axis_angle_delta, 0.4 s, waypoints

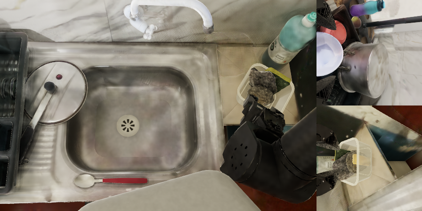R 389 -305 266, 54 -39 -74, 58 82 -1, 42. L 218 472 350, 67 67 -32, 70 -71 0, 92. Camera 150 15 992, 31 -5 -95, -2 -100 4

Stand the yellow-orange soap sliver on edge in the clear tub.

right position: -2.8 2.6 7.3; rotation: 0.58 -0.55 0.60 0.9; gripper: 4.3
left position: 0.0 0.0 0.0; rotation: -0.05 -0.33 0.94 0.1
